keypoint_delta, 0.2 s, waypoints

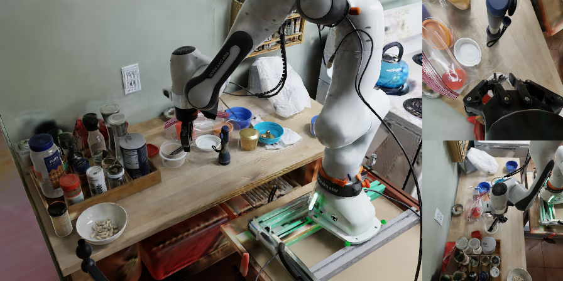R -77 825 1079, 0 100 0, -9 0 -100, 40. Camera 915, 0 60 80, 100 0 0

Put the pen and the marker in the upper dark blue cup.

R499499500496501460504500539
